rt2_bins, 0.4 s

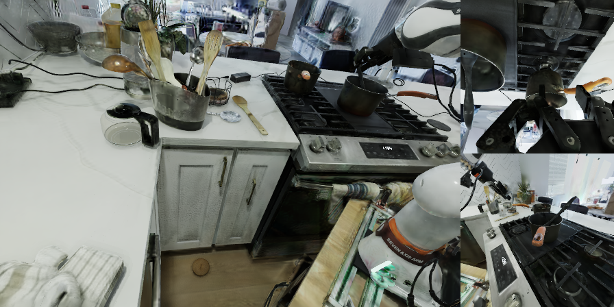R 378 -337 253, 50 -33 -80, 55 84 -1, 44. Camera 214 620 451, 43 -65 -63, -74 -65 16

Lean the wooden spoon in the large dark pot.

0 132 165 124 130 131 135 125
